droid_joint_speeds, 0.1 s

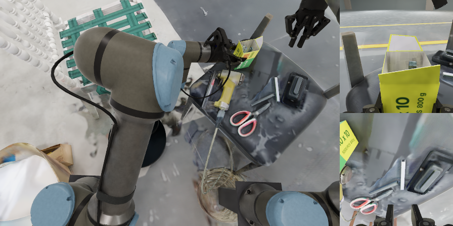R joints -89 -120 -71 -110 93 3, 549 -419 182, -50 2 -86, -4 -100 0, 25. L joints -110 -143 -96 26 41 27, 580 -263 76, 24 -91 -34, -97 -26 0, 54. Camera 76 3 759, 33 3 -95, 4 -100 -2

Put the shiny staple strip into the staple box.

[-0.03, -0.12, -0.70, 0.79, -0.01, -0.02, 0.71, 0.00, 0.00, 0.00, 0.00, 0.00, 0.00, 0.84]
